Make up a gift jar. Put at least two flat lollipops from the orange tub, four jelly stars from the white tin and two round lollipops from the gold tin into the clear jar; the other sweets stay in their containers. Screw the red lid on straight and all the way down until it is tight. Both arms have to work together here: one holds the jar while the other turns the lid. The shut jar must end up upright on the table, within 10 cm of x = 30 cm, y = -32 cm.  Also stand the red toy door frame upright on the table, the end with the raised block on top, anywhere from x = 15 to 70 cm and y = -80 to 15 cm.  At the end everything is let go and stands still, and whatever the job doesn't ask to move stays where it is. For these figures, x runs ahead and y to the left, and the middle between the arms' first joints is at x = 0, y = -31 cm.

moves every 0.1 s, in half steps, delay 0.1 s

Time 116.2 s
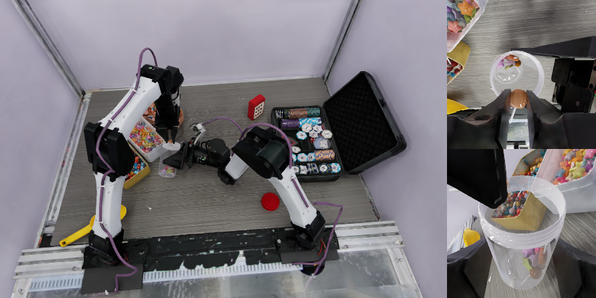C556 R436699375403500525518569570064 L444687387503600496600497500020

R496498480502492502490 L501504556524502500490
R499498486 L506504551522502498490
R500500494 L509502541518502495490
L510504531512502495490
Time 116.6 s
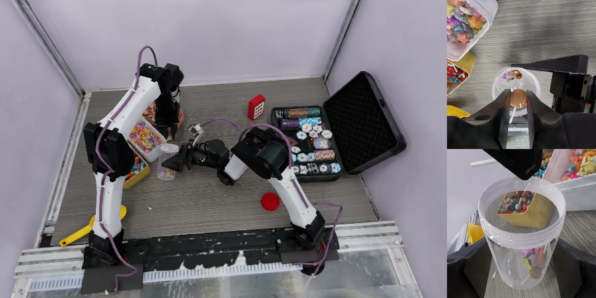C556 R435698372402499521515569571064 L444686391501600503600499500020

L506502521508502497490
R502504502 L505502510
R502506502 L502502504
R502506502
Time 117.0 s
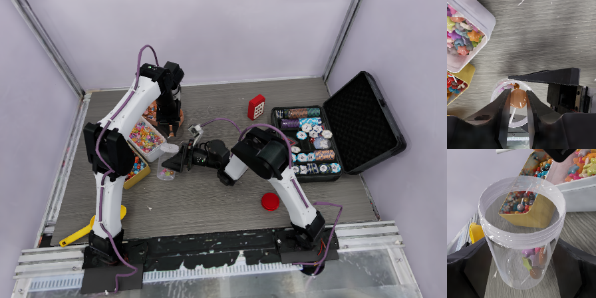C556 R435698372402498521514569571064 L445686394503600508600497499020

R502506502
R502504502 L498502496
R502504502 L500502496
R500504502
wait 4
L497510484
L496518472496500500490
L493526459
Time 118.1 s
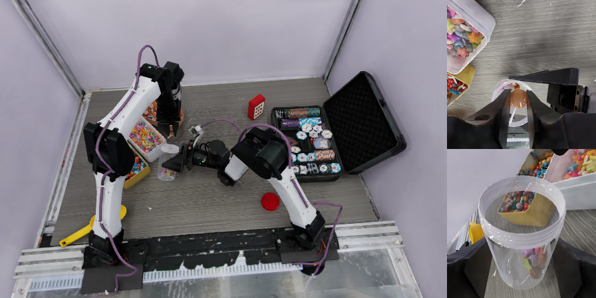C556 R435699372402499521514569571064 L444687393503600507600497499020

L497522462498500498490
L501518468
L504518474504498494490
L507516483
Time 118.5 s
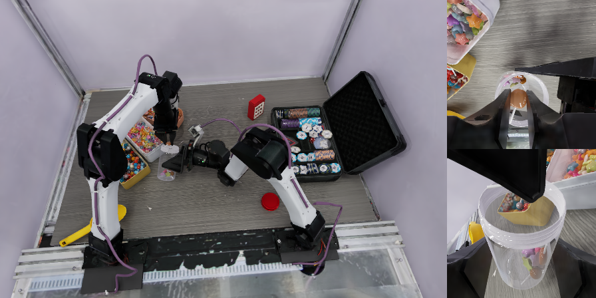C556 R435699372402499521514569571064 L442691387501600504600499499020

R502494506 L507512487
R501492508 L509510491
R502492506 L509510491
R500492504 L509510491
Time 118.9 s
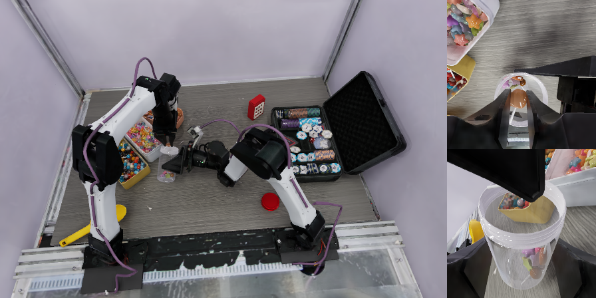C556 R435699371402499519513569571064 L442691386503600507600497498020

R500492504 L509510491
R500492504 L507508491
R500490502 L507506491
R500490502 L504500494
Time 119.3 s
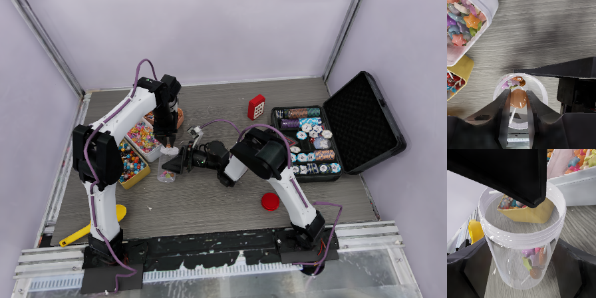C556 R435700371402500520514569571064 L442693386503600506600497499020

R500492500 L502498498
R498492500 L500496500
R498492500 L500496502
R500492500 L500496502
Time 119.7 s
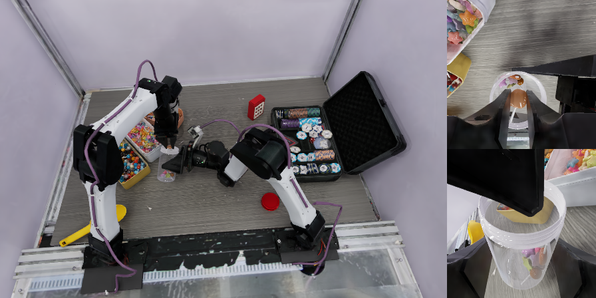C556 R435700371402499520514569571064 L443693385503600505600497499020

R500492500 L500496502
R500492500 L500496502
R500494500 L500496502
R500494500 L500496502
R500494500
R500494500
R500494500
R500496500
R500498500
hold
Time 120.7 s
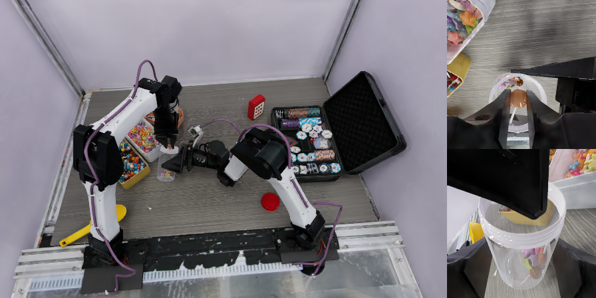C556 R435699371402499520514569571064 L443693385503600505600497499020

hold
L500498502500500500514
L500498500500500500508
L500498500500500500507
hold
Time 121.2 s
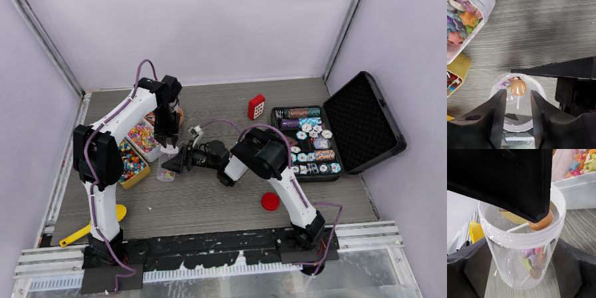C556 R435699371402499520514569571064 L443693385503600505600497499028

hold
hold
hold
L498490526498498500500
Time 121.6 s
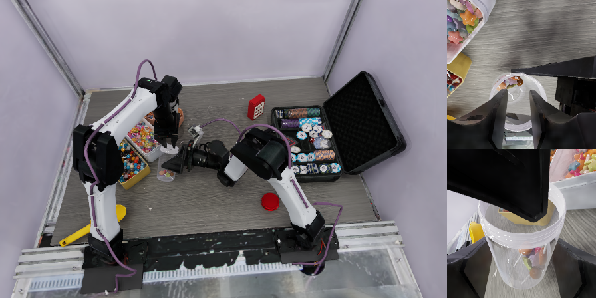C556 R435699371402499520514569571064 L443692385503600505600497499027

L498480552
L482476577506484502500
L461500579505474506500
L448524552499470508500
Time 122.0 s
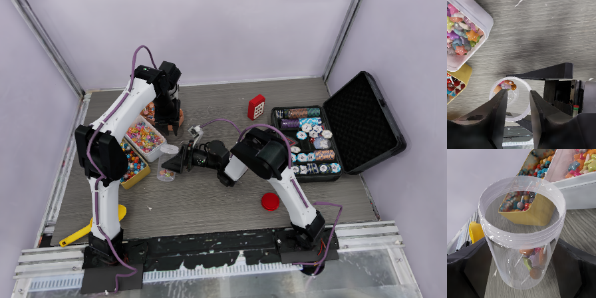C556 R435699371402499520514569571064 L445684393506599513600494500027

L452524542501470508500
L468526525501480508500
L483528517499488508500
L489530513497494508500
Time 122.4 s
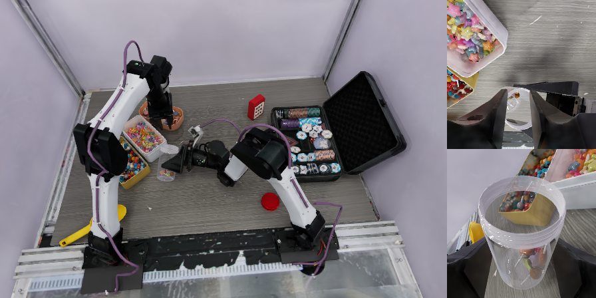C556 R435699371402499520514569571064 L439683399504599516599494513027

L489530513497496508500
L491530513498496506500
L491530511498496506500
L491528511498496506500
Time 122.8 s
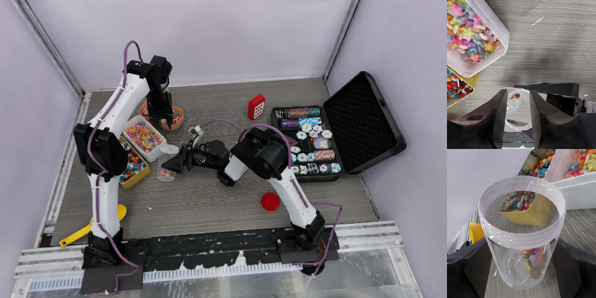C556 R435699371402499520514569571064 L438683400503599517599495514027

L493524509
L494518505
L496508504
hold
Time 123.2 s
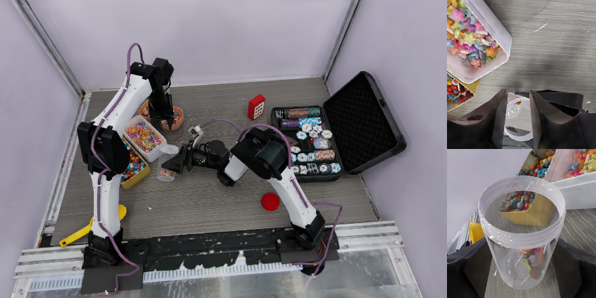C556 R435699371402499520514569571064 L438687401500599516599497515027

hold
L500502496
L500500496
L500500496
hold
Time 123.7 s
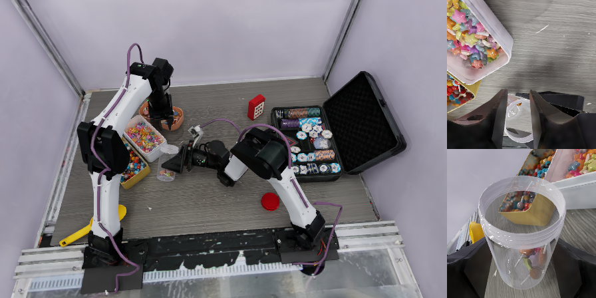C556 R435699371402499520514569571064 L437687401500599516599497516027

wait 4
R523464508512502501490
R547428516524504502490
R590414529538508497490
R621420536551510492490
R641474542554510478490
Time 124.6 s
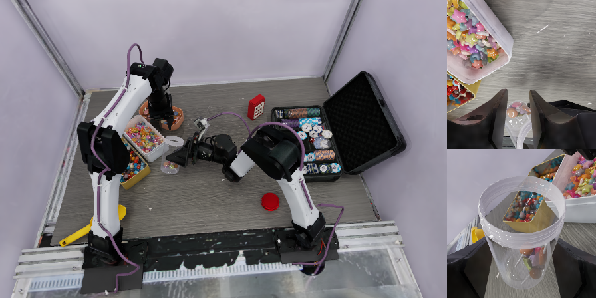C556 R443687376403494524515561577064 L437687401500599516599497516027

R645530544553510466490
R639572541554510458490
R635586537558508457490
R614584529557504461490
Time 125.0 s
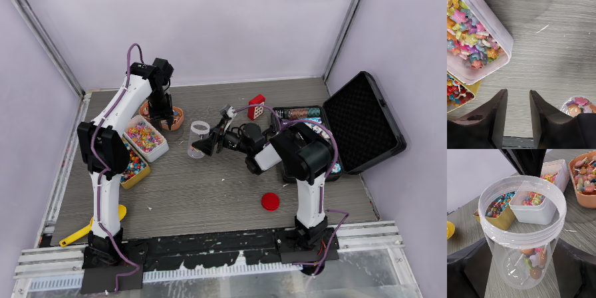C556 R466685387406496533529537588064 L437687401500599516599497516027

R594576524557500465490
R563560513546496474490
R542556503538496479490
R521554492521494484490
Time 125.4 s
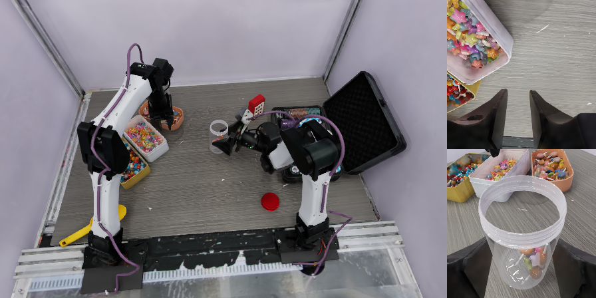C556 R480691394407500538537511592064 L437687401500599516599497516027

R509546485511494489490
R503536482505494492490
R503534484500496494490
R503538484497496494490
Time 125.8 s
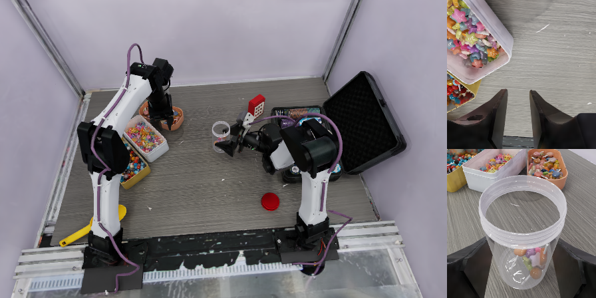C556 R482693395407500536536499593064 L437687401500599516599497516027

R503540484495498494490
R503536486492498495490
R501522490
R500506496
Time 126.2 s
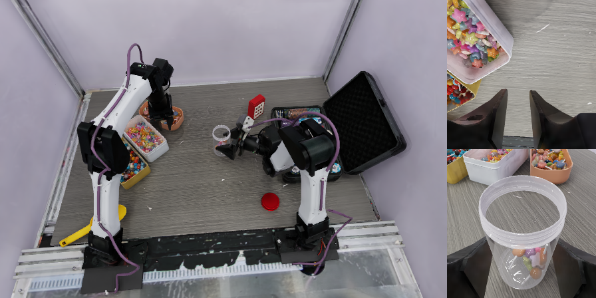C556 R483698393407503536536500593064 L437687401500599516599498516027

hold
hold
hold
hold
